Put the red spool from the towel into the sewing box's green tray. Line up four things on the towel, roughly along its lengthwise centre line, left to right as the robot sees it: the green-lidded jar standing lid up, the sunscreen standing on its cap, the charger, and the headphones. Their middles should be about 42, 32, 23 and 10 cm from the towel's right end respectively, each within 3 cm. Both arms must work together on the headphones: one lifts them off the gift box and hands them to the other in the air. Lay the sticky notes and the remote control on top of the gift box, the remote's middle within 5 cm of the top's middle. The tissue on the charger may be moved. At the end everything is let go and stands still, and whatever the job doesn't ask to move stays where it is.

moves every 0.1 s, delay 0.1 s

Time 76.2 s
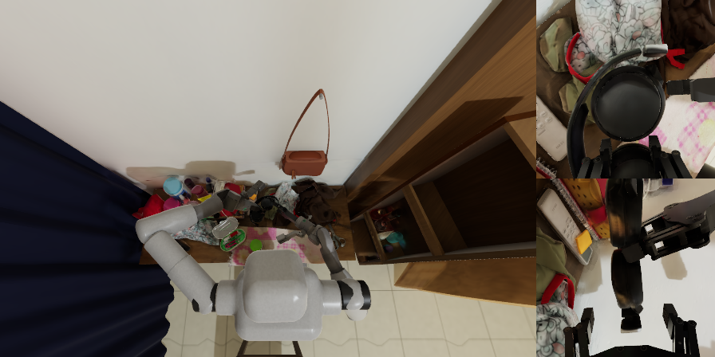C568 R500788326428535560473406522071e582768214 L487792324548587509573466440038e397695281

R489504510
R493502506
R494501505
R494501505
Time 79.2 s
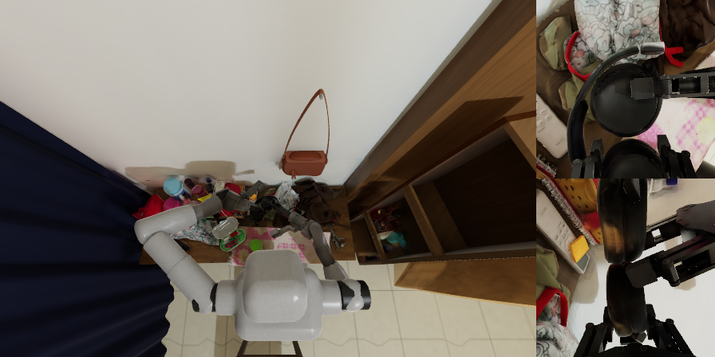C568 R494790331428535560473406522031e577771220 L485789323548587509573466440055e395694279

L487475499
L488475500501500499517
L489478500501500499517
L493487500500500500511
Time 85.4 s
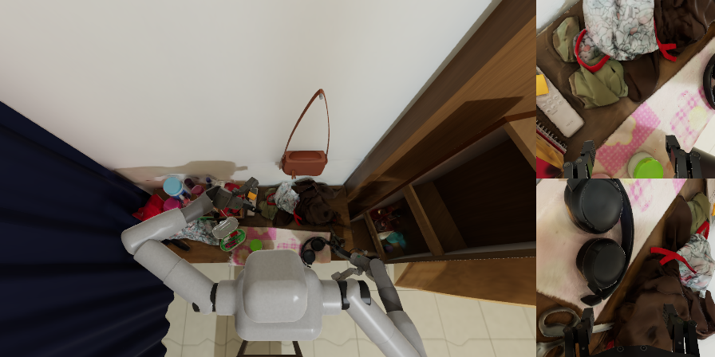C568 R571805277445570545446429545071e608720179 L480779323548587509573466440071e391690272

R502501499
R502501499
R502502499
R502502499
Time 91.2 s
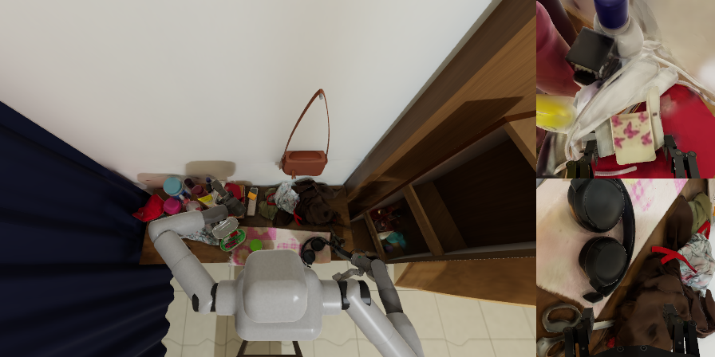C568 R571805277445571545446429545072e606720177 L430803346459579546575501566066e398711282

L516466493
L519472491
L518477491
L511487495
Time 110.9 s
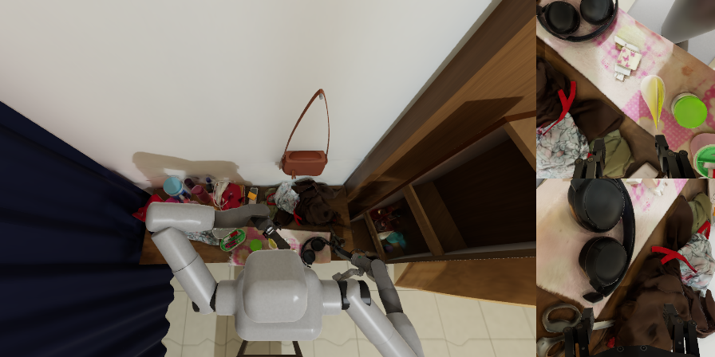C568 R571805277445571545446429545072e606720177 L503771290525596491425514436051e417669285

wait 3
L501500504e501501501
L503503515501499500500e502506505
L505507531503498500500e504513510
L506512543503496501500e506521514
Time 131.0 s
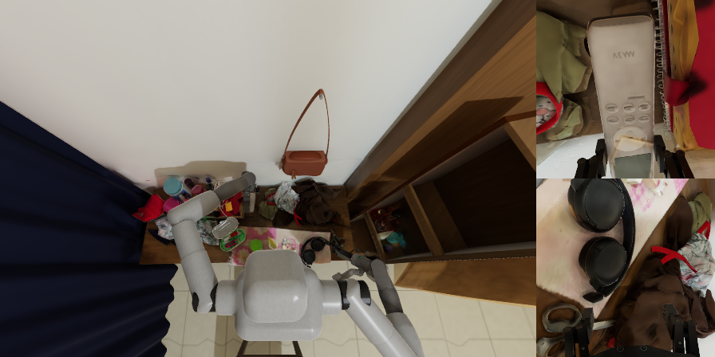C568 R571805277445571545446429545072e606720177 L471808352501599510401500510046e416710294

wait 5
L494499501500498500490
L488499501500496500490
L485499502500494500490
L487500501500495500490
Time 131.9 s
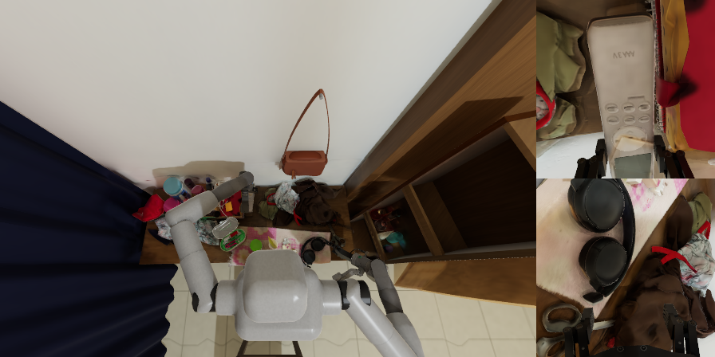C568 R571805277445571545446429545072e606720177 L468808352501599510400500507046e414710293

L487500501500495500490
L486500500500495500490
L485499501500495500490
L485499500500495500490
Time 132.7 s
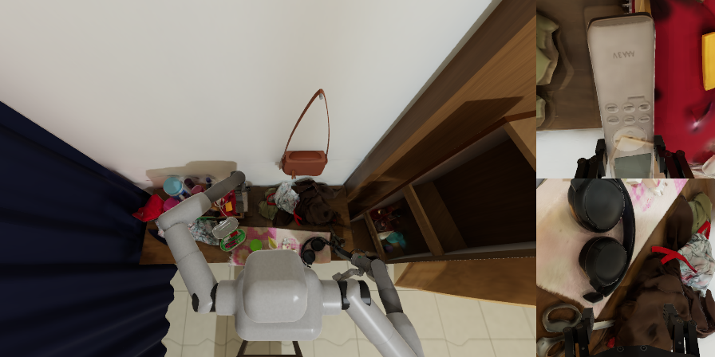C568 R571805277445571545446429545072e606720177 L457808353499599510400500493046e408709290

L485499501500494500490
L489499500500496500490
L490500500500497500490
L488501500500496500490
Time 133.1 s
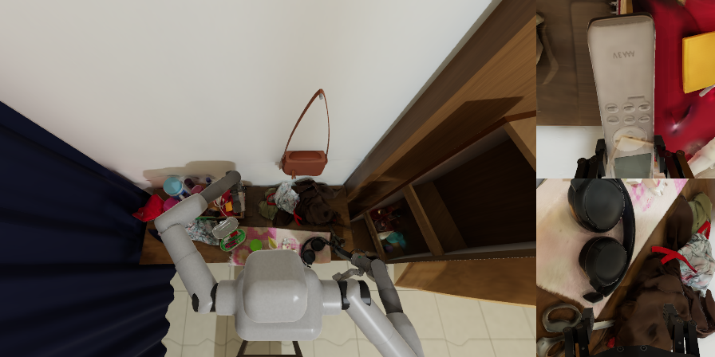C568 R571805277445571545446429545072e606720177 L452808353499599510401500487046e406709288

L485501501500494500490
L485500501500494500490
L487506501500496500490
L490511501500497500490
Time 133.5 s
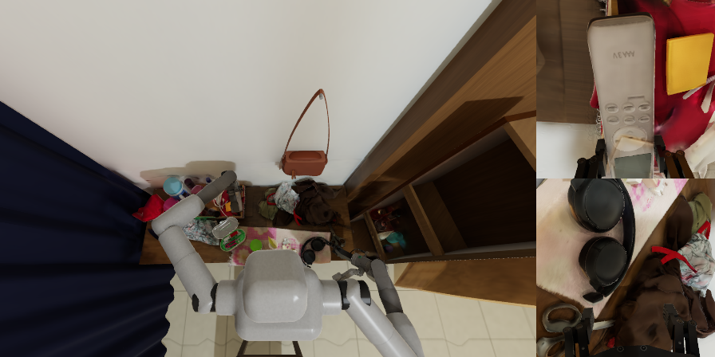C568 R571805277445571545446429545072e606720177 L447808353498599510402500481046e404709287

L495510499
L498508498
L499507500
L499506499500499500514
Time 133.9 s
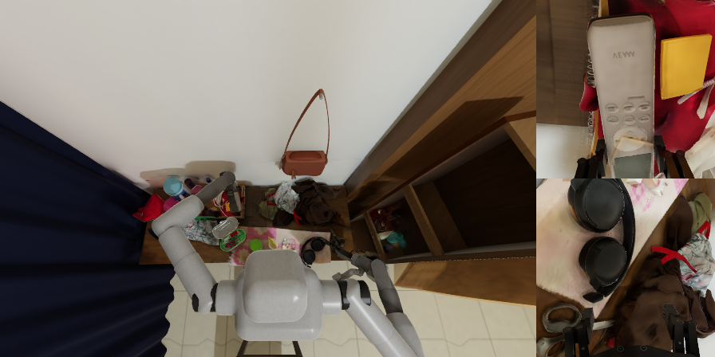C568 R571805277445571545446429545072e606720177 L445811353498599510402500479046e404710287

L500504499500500500509
L501502499500500500506
L501502498
L501502498
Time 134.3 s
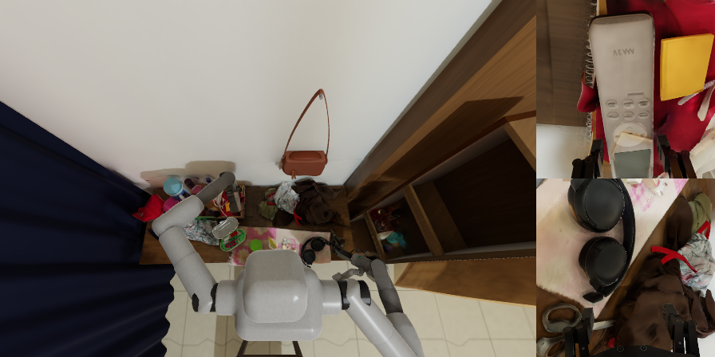C568 R571805277445571545446429545072e606720177 L445811353498599511402500479055e404710287

L501502498
L500489498
L500476498
L500461497501500500510
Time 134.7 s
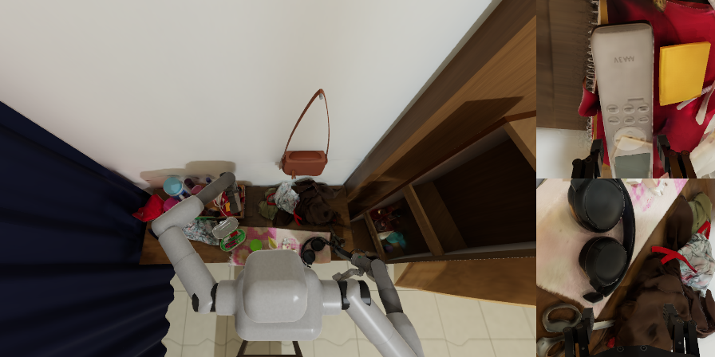C568 R571805277445571545446429545072e606720177 L445808352498600509402500479055e402708286

L501454493501500500510
L501455492501500500515
L501459493501500500510
L501476497501500499506e496481495
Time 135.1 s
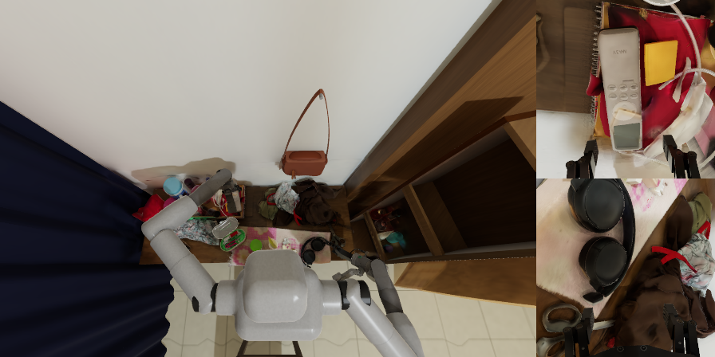C568 R571805277445571545446429545072e606720177 L445794348497600509402499478068e399702283

L501490502e499488499
L498498501
hold
hold
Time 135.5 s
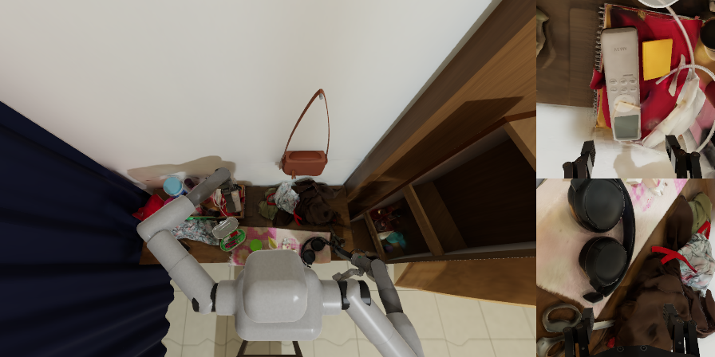C568 R571805277445571545446429545072e606720177 L445790348498600509402500478071e398699282

hold
hold
hold
hold
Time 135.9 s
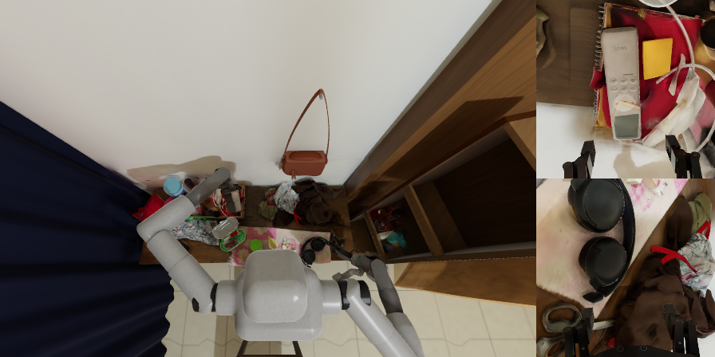C568 R571805277445571545446429545072e606720177 L445790348498600510402500478071e398699282

hold
hold
hold
hold
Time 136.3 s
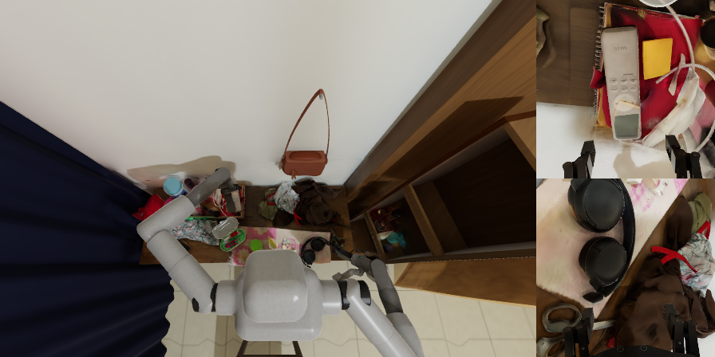C568 R571805277445571545446429545072e606720177 L445789348498600510402500478071e398699282

hold
hold
hold
hold
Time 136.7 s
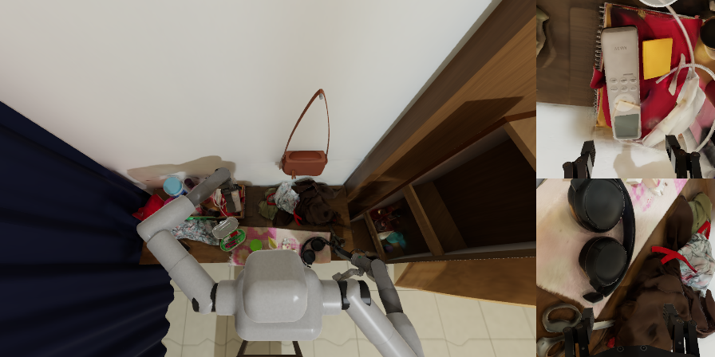C568 R571805277445571545446429545072e606720177 L445789348498600510402500478071e398699282

done
